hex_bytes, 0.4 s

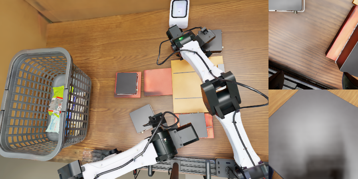R 125 844 383, 55 75 36, 55 -1 -84, 101. L -49 757 -36, -2 100 5, 91 0 42, 68. Camera 858, -24 95 22, 97 24 0

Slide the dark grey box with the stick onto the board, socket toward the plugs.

92E84C5CC8A681987E05F800800800800800800554
